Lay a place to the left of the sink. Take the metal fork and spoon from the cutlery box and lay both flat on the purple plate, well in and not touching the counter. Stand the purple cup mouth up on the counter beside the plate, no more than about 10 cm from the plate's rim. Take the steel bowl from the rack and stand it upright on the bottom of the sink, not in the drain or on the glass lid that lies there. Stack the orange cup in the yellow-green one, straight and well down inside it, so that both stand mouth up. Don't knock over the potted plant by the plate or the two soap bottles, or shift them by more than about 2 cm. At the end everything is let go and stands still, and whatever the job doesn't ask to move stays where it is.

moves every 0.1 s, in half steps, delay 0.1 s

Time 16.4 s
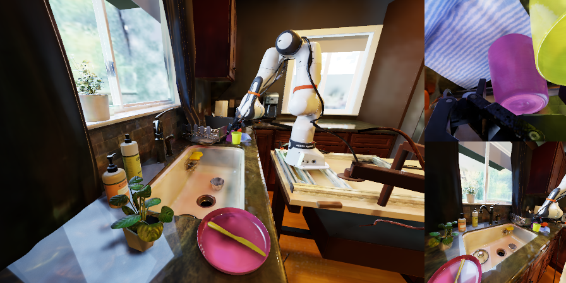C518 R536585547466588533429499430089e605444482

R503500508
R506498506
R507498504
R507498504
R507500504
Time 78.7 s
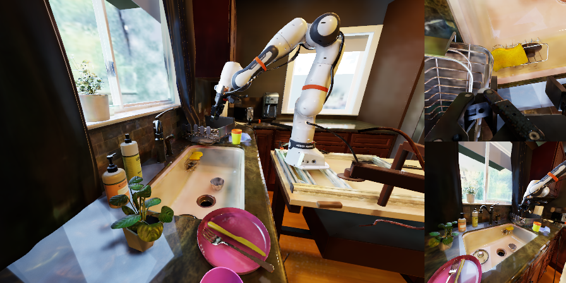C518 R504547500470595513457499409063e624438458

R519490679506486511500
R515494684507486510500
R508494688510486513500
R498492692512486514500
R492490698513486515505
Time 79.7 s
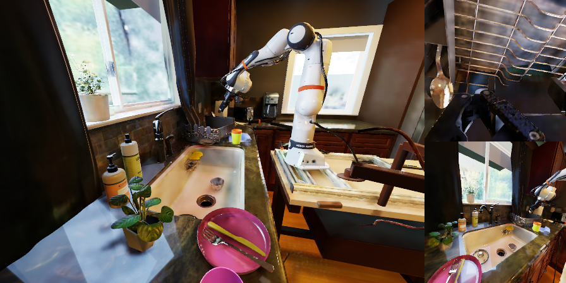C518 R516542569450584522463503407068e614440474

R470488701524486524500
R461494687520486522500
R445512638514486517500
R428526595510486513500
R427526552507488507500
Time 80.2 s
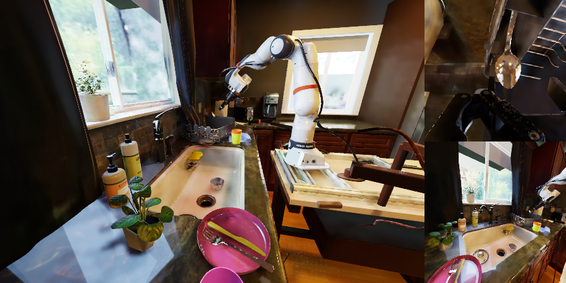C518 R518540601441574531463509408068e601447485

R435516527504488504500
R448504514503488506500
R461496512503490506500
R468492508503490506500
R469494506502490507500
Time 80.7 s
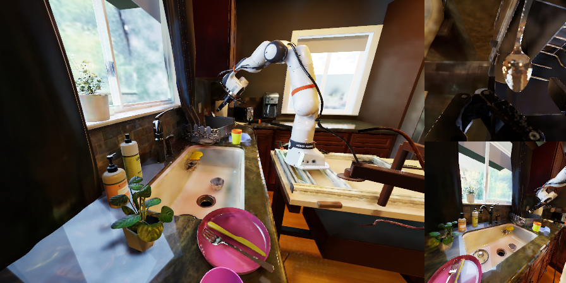C518 R513544605440574531465511407068e596450490

R473498505501492504500
R482502505501494504500
R490504504
R496504501
hold
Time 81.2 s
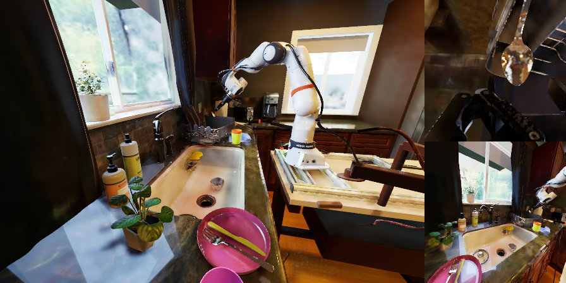C518 R509543606437572530468511406068e595452491

hold
R501496496
R501496496
R501498496
R503498497
R503498497
R503498497
R503498497
R490506499
R476516502501500499500
R461532509
R451546519
R452552529
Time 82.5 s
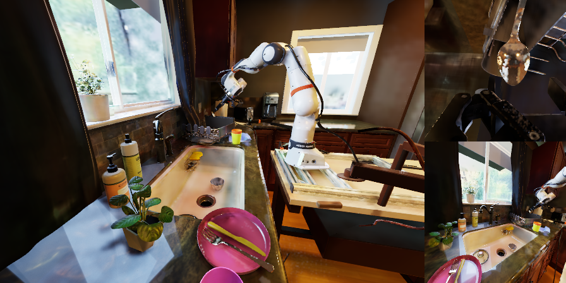C518 R506545605436571528469510405068e594453492

R458554535506502497500
R467546535506502497500
R472536534506502497500
R482524530506504497500
R489514526506504497500
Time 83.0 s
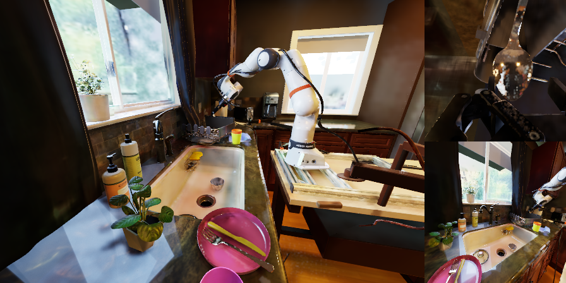C518 R500552606436572527470509405068e588458496

R493510521506504497500
R496508518504504499500
R497508517504504499500
R497508517504504499500
R497508514
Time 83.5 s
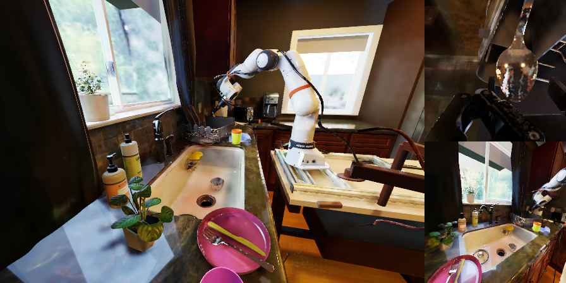C518 R499552608436572528470510405068e587459497

R497508511
R499504507
hold
hold
R501496499
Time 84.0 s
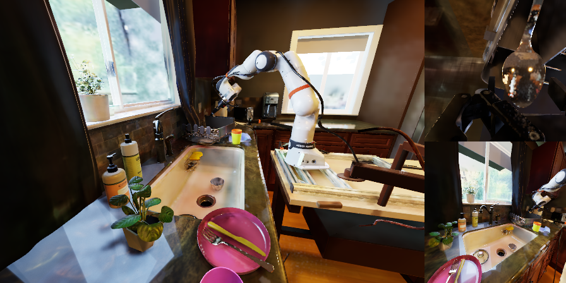C518 R499554610437572530469512406068e586460498

R500498497
R501498496
R501498496
R501498496
R501498496
R501498496
R501498496
R503500497500500500460
R501500499500500500460
R501500499500500500460
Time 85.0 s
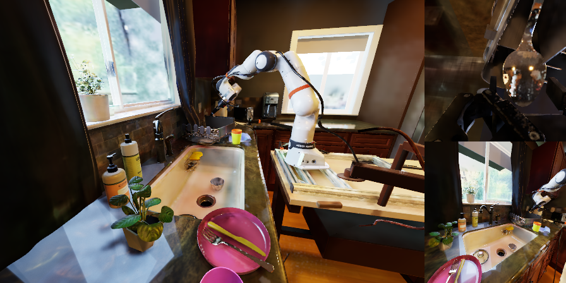C518 R499554610437572530469512406060e586460498

R501500499500500500460
R501500496500500500460
R501500496500500500460
R501500496500500500460
hold
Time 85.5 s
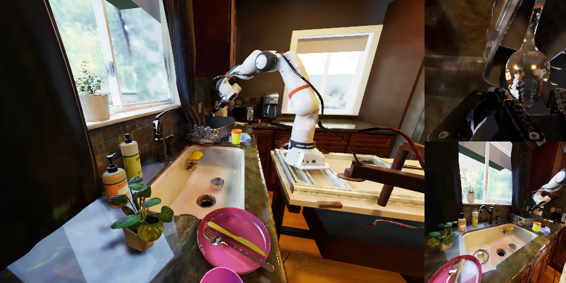C518 R499554610437571530469512406044e586460498

hold
hold
hold
hold
hold
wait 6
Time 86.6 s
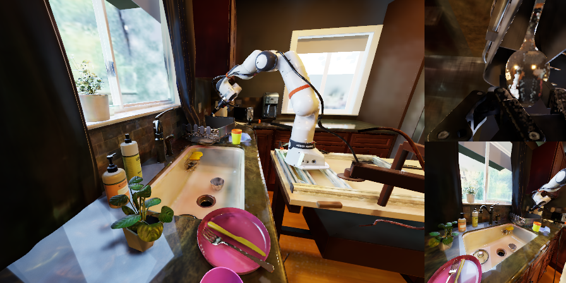C518 R499554609437572530469512406044e587460497

hold
R497476503
R497454503
R493414504
R492384503
R490364499
R486356495
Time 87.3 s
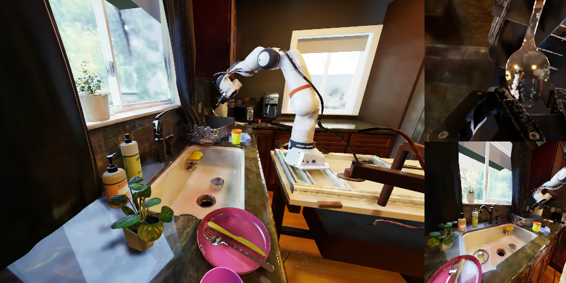C518 R498542610436570532469514406044e589457495

R486386445490502493490
R487416398488504489490
R490462346486506483490
R495494309485508480490
R505510296485510480490
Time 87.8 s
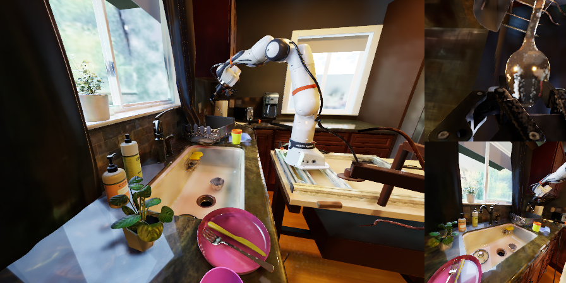C518 R494522597439573530469513406044e597448485

R512514292488512480490
R517512295488512483490
R522508299488512483490
R520506300490514485490
R517506303490514485490
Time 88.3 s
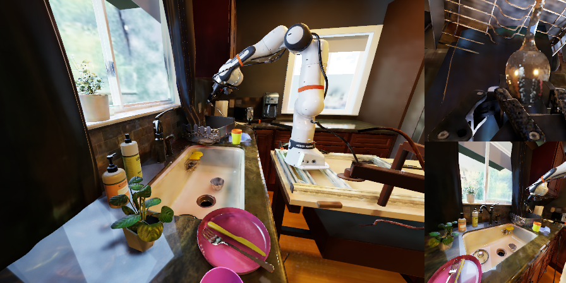C518 R492525558450582527468511406044e611441471

R517508303490514485490
R519512307490514482490
R522514313490516479490
R523514317490516479490
R524516323493518479490
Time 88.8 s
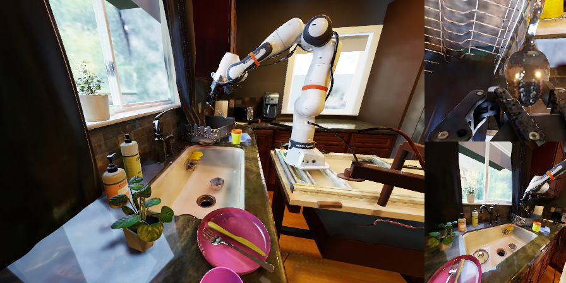C518 R492527519458588523466508406044e623438462

R524516326493518479490
R522520327495518479490
R521520328495518479490
R518522331497520480490
R518524334497520480490
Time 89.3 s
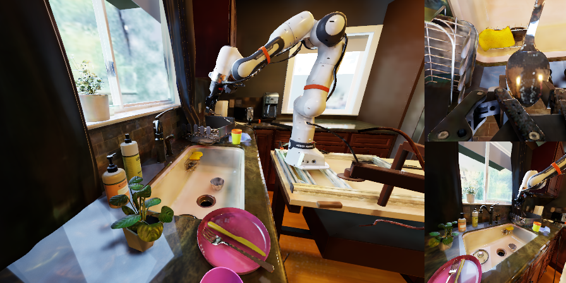C518 R494532480470593519463507407044e628438456

R515524334497520480490
R511524333498518479490
R505528330497518477490
R501534326495520479490
R498540323494520477490
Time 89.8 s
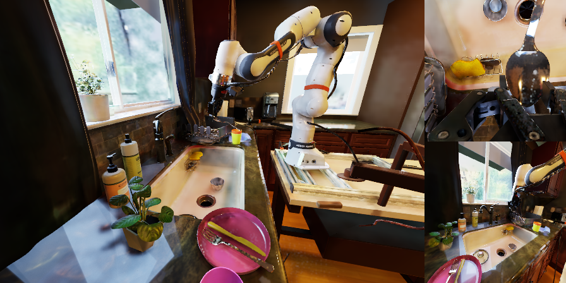C518 R500538445480596519460509409044e625438453

R498544320494520477490
R498546318492520476490
R498546315492522476490
R496548313494522475490
R496548313495522476490
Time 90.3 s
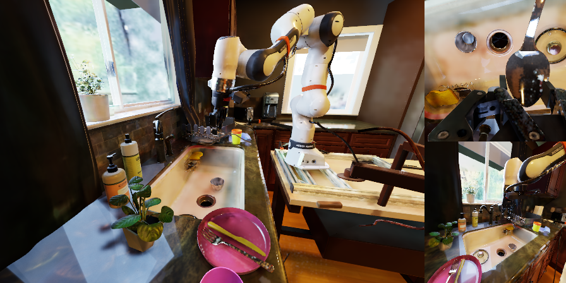C518 R505546410492598515456510411044e612440450

R494550313495520476490
R492552315498520476490
R488556319500520477490
R487558321502520477490
R481576335502520480490
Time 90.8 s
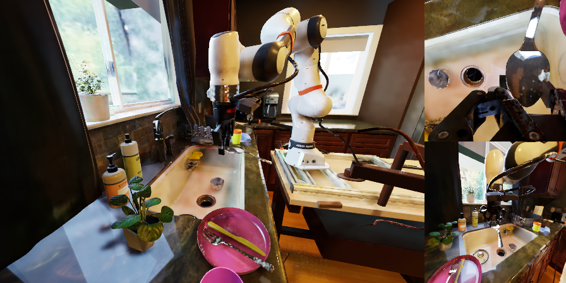C518 R511554374505599509453510412044e592448444

R476592349505518483490
R467614379507516487490e392624407
R463628403510516490490e408626408
R459618439511514494490
R457602461511512497490
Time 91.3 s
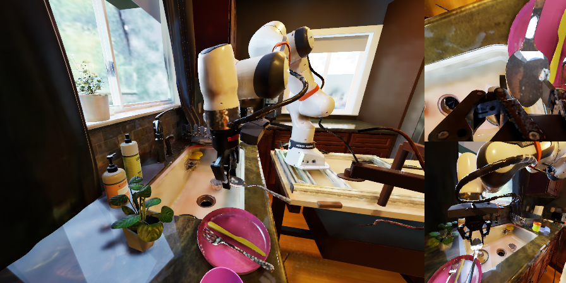C518 R513569347514599506452512413044e575463432

R460568484511512500490
R460540498511512503490
R465522505511512505490
R469514509511512505490
R475514512513510504490
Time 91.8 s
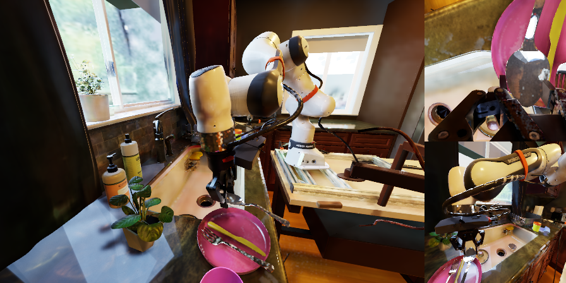C518 R511578342517598505451513414044e570471427

R476518513513510504490
R480518512511508503490
R485512507507506501490
R490506502
R494498500
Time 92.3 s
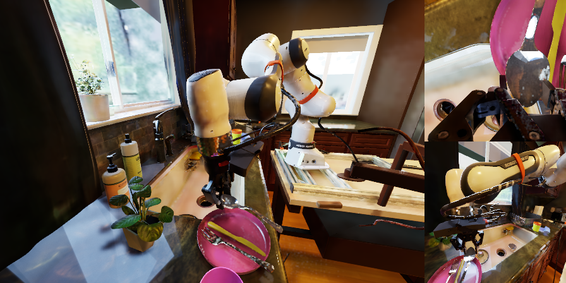C518 R508580344515598509447516417044e569473425

R497496500
R501494501
R503496500
R504498501
R504498501
R504498501
R503498503
R503498503
R503498503
R501516501500498500490
R499532499501496501490
R496548499501494501490
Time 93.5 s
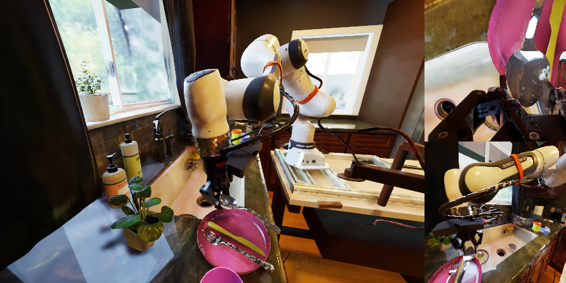C518 R507580343515598510447517417044e568475425

R493560496500494503490
R490560493
R487552490
R486536489496498504490
R486522489496498504490
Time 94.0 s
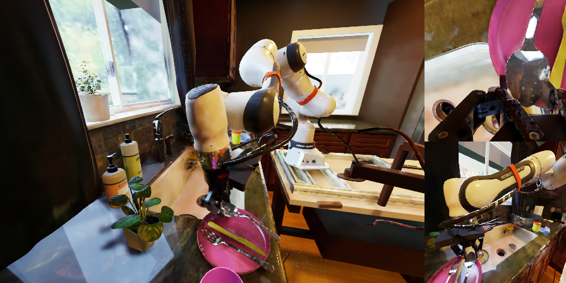C518 R508588344516598512449519416044e567477424

R487514488496498504490
R487510488496498504490
R487510488496498504490
R486510489496498504490
R487510490
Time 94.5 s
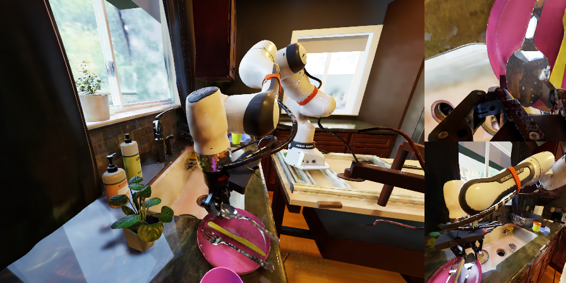C518 R508589344515598512449518416044e567478423

R490508493
R494506494
R497502497
hold
hold
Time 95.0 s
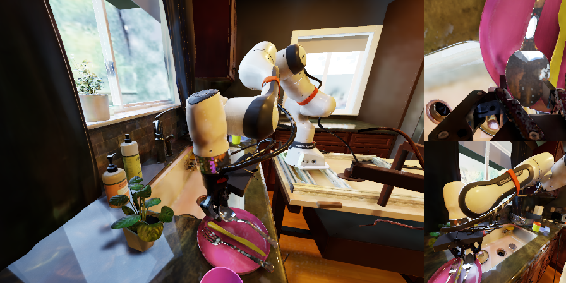C518 R506590343514598511449517416044e566479423

R500498500500500500514
R500500500500500500514
R501500501500500500514
R501502501500500500508
hold
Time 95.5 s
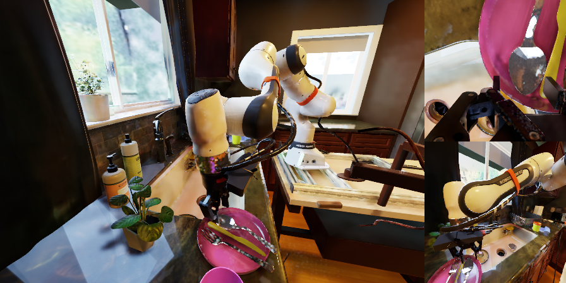C518 R506590343514598511449516415058e566479423

hold
hold
R501480501
R501460501
R502416516500500500508
R505376530501500499508
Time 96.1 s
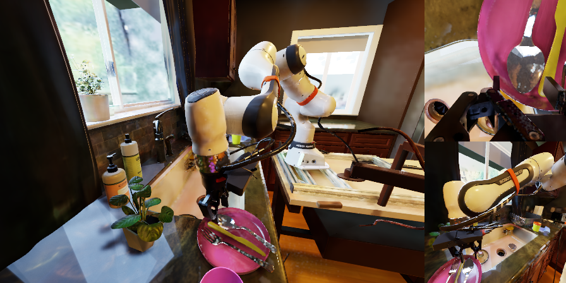C518 R505589342513599510449516415059e567478423

R511352555501500496522
R518344576501502493516
R524372576501502493519
R531406572501502493510
R538446550501500493507
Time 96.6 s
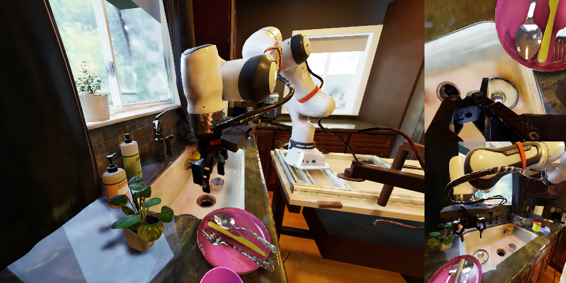C518 R501566349510599510449514415085e571468428

R543474533501500490500
R541490520501500490500
R537494516501502490500
R533492515500502492500
R531488514500502492500
